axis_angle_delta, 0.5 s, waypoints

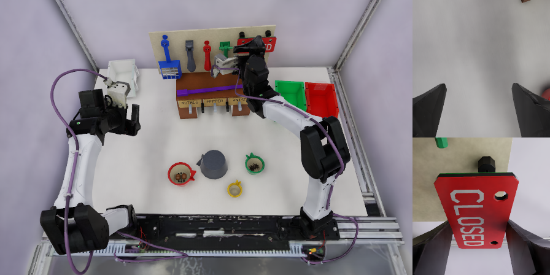R 553 -134 310, 100 5 0, 0 -1 100, 64. L 313 309 202, 68 -18 -71, -25 -97 1, 79. Camera -166 14 957, 49 3 -87, 1 -100 -3

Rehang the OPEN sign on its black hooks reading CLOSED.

right position: 0.8 0.0 -0.4; rotation: -0.49 0.33 0.81 0.2; gripper: 4.9
left rotation: -0.84 -0.36 0.41 0.3; gripper: 7.9
